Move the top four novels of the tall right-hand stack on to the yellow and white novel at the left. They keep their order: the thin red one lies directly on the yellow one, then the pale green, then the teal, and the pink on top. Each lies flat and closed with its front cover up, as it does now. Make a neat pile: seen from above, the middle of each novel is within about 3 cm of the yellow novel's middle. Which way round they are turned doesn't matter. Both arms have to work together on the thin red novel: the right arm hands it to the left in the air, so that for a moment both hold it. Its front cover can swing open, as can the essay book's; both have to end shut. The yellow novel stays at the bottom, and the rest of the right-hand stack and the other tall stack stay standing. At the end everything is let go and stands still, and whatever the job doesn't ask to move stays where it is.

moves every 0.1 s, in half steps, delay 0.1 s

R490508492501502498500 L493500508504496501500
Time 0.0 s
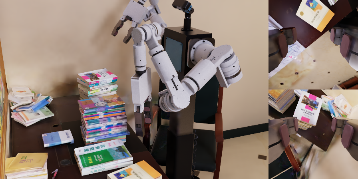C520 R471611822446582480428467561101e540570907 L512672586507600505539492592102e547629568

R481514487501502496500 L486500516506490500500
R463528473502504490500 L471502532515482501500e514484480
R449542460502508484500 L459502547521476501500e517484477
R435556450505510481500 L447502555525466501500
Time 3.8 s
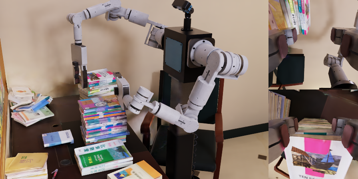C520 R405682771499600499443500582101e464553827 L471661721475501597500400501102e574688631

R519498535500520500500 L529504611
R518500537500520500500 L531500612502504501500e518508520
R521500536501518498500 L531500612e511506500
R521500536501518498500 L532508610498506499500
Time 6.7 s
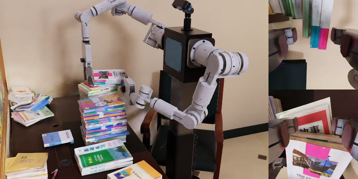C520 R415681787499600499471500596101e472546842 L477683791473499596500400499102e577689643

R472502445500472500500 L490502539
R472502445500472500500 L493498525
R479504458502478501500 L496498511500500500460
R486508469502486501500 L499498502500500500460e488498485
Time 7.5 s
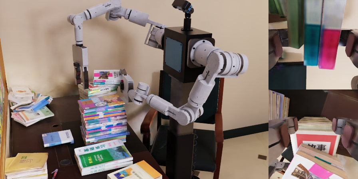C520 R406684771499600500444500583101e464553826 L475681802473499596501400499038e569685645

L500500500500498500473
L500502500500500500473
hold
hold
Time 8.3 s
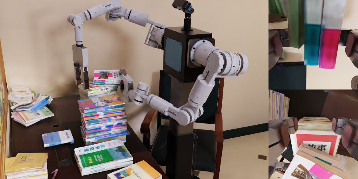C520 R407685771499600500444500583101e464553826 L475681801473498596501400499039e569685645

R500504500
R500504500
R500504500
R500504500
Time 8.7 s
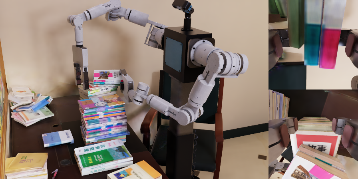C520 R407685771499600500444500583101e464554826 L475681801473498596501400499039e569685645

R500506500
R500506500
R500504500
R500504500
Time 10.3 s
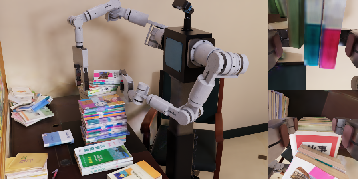C520 R407686771500600500444500583101e464554826 L475681801473499596501400499039e569685644

L501460492
L500446487
L505450470
L510458455497502507475
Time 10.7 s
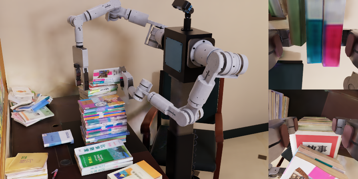C520 R407686771500600500444500583101e464554826 L475674798473500596497400499037e567685640

R505498504 L515464431498504506475
R511494506 L518470411498504506475
R513496518500508500500 L517474404498504506490e517510438
R515498529500516500500 L516476406500504506490e517508442
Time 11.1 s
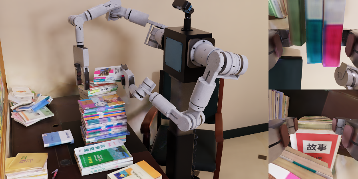C520 R408686772500600500445500584101e465553828 L479667783477501597497400500036e569686627

R514500537500520500500 L510484404
R514500537500522500500 L509492401499502504490
R516500538500522500500 L508500398
R518498539500522500500 L506500398498500506490
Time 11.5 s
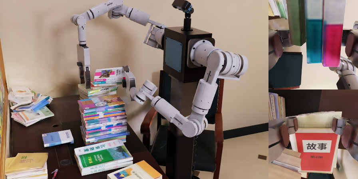C520 R411686779499600500459500591101e467550834 L483665762479500598496400500036e573687613

R518498537500522500500 L507502400
R519500535500522500500 L507502400500500506490
R516500527500516500500 L505502406
R510498519500512500500 L505506412
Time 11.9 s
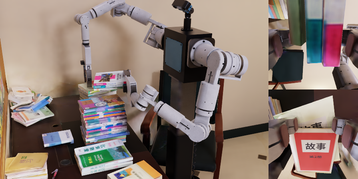C520 R415685787500600500474500597101e471548841 L485665740480500598497400500036e579686600

R497490507500506500500 L509520435
R487480500 L510532457498496506490
R490454498 L510536472499494504490
R496428499 L511536483499496504490
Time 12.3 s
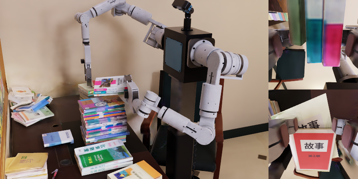C520 R415682789500600500478500598101e473547843 L487670728478501598497400500036e586687594

R507426503494502500500 L508528490
R521434508487502500500 L504522495500496504490
R552454521474504497500 L501522498500496504490
R579472534460508494500 L500522500499496504490e512500492
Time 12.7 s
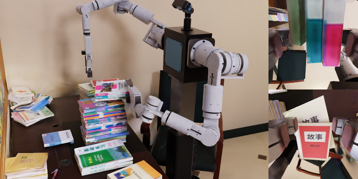C520 R419668790501600493479507598101e480545852 L488676726475500597497400500036e592688594

R598476545450510492500 L500518500498496506490e511498489
R610476548443510492500 L503518499
R614482544441510491500 L500510500
R612488542440510490500
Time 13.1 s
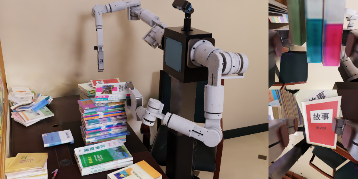C520 R441663799505590456486544589101e504563891 L488680726474500596500400500036e594688593

R614496538435506491500
R616504533433504492500
R607512527437504491500 Le497492484
R600516524441504493500 Le497492480
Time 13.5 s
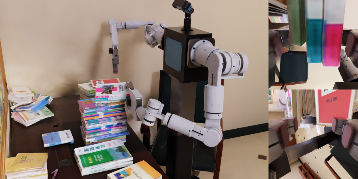C520 R467663808510560420492580559101e534605912 L488680726473500596499400500036e594688593

R571534516447502493500
R545552506454502491500
R522570498460502492500
R507582492463502495500
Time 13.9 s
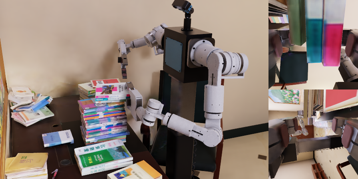C520 R481672811511526404497597525101e549633908 L488680726473500596500400500036e593688592

R502572490470500495500
R500558489474500495500 Le496490482
R499540491484502498500 Le497490480
R498526493490502498500
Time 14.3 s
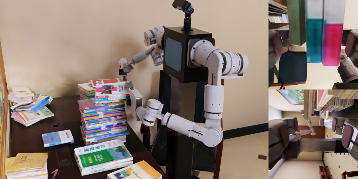C520 R483686809511504401500600504101e543652899 L488680726473500596500400500036e593687590

R499510497
R496502499
hold
hold
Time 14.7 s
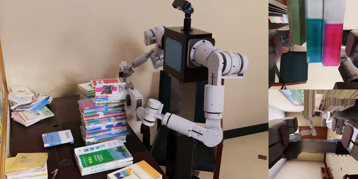C520 R482688809510500401500600500101e542656896 L488680726473500596500400500036e593687590

hold
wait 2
R486500497500496500500 L500500500500500500540
R475502493500494500500 L500500500500500500540
R458500487499492502500 L500500500500500500540
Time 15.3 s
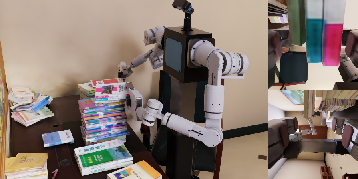C520 R481688808512500401500600500101e538657895 L488680726473500596500400500052e593686589

R450500486499488502500 L500500500500500500536
R447498487499492502500 L500500500500500500540
R450498486 L500500500500500500510e496490483
R461498490 Le497490480
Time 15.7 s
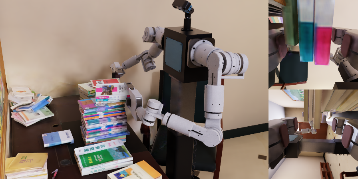C520 R471689806518500402499600500101e523661890 L488679726473499596500400500102e592686589

R470498493
R485498494500498500460
R497498497500498500460
R500500500500500500460
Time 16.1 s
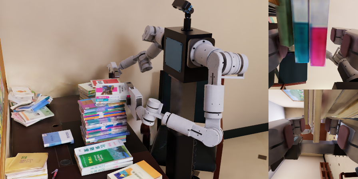C520 R466688804519501402499600500063e518661888 L488678726473499596501400499101e592685588

R500500500500500500460
R500500500500500500492
hold
hold
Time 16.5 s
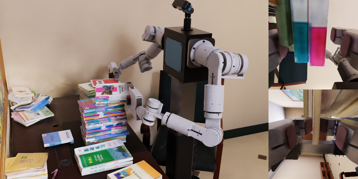C520 R466689804519501402500600501018e517661888 L488678726473499596501400499101e592685587

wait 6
R500488500 L504500484
R501476498 L509500469
R501456496 L515500444
R503440497 L522502423
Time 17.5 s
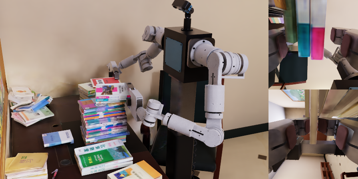C520 R466685804519501402501600501017e519660889 L489678721473499596501400499101e594684585

R504434489 L520504411
R504436478 L523502410
R509428454 L518492413e531468450
R512422434 L511484414498500499500e522462446
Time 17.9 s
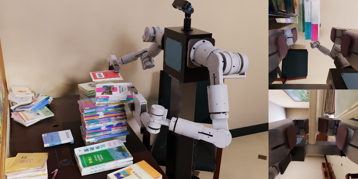C520 R466671799519501402501600501017e524657893 L494678703473499596501400499101e601680576

R514420422 L499462416494500498500
R515418414 L488440417491500497500
R516430406 L484428417490502498500
R516446399 L481426418489502500500
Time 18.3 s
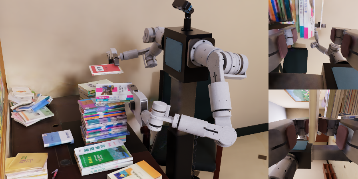C520 R468654781518501402501600501017e529656895 L494668685474504597498400503101e602670564

R515464390 L481424418491502501500
R515478386 L481426420492502499500
R517486380 L480426422490502498500e465424455
R516492378 L480426422490502498500e466424460
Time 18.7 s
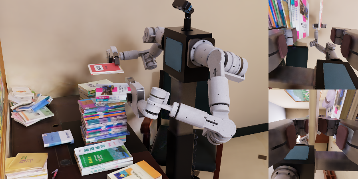C520 R470647757518501402500600501017e526660891 L491652668477510597497401510101e596656554

R514494377e460544447 L484436434492502499500
R516492376e456544441 L486446446494502500500
R516492376497496501500 L491464462
R516492376 L492476476
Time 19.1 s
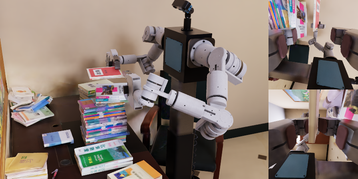C520 R473646730518501402500600501017e519669881 L488640655479516596496401516101e589645548

R515492380 L495488490
R515492386 L498496499
R514494400
R511492412 Le502488494
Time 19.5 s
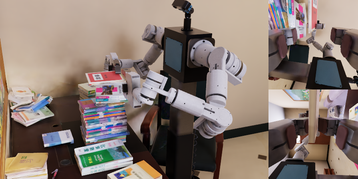C520 R475646705519501402500600501017e508675867 L487638653479516596497401516101e588643548

R509494429 Le502488494
R508496443
R506498462
R503496474
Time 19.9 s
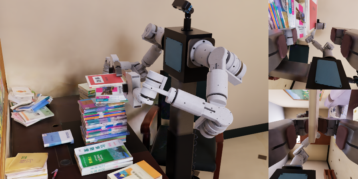C520 R477645691520500402500600500017e502677858 L487638653479516596496401516101e589642547

R502498488
hold
hold
hold
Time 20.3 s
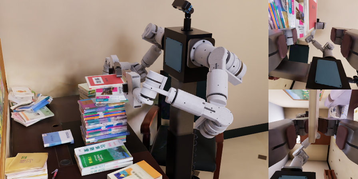C520 R477645688520500402500600500017e501677856 L488638653479516596496401516101e589642547

L496506505504500501500
L493514512509500503500
L486528527519502505500
L480536537528502506500
L479534545526502503500
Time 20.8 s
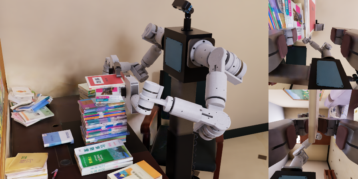C520 R477645688520500402500600500017e501677856 L485642657479506598501400506101e588650552

L481532551525502503500
L482516559516500502500
L484504565509500499500
L490496562
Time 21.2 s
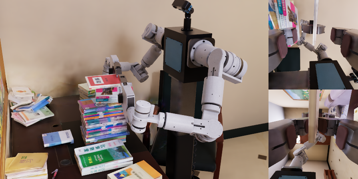C520 R477645688520500402500600500017e501677856 L480647668479491597502400491101e584662562

L489494558
L493494542
L498496529
L500500513498500499460
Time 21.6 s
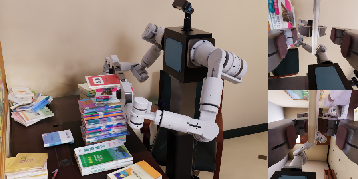C520 R477645688520500402500600500017e501677856 L478646678479490597502401490101e581665566

L501500503500500500460
L500500500500500500460
L498500499500500500460
L500500500500500500492
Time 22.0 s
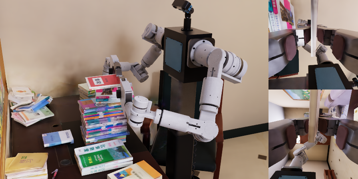C520 R477645688520500402500600500018e501677856 L478646680479490597503401490024e581665566

hold
hold
hold
hold
